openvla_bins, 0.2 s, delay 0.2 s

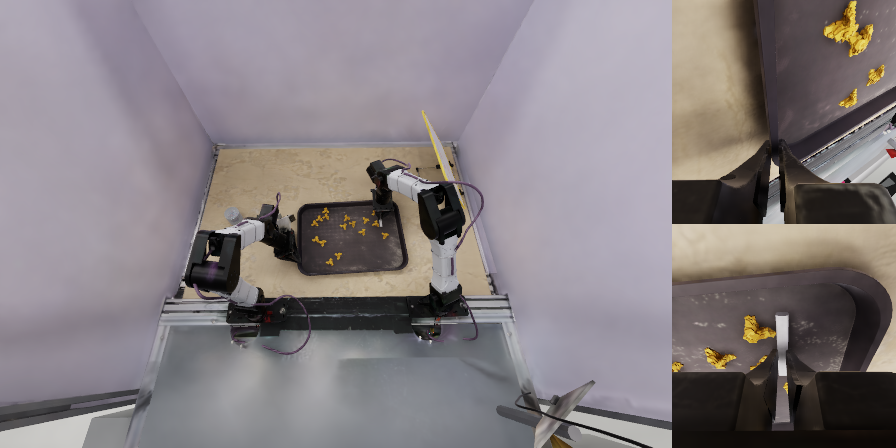R 181 -32 1077, 5 36 93, 100 -2 -5, 8. L -142 128 989, 52 37 77, 85 -29 -44, 8. Camera 962, 0 -45 -89

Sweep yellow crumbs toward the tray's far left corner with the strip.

109 127 129 128 128 131 0 128 128 128 128 128 128 0
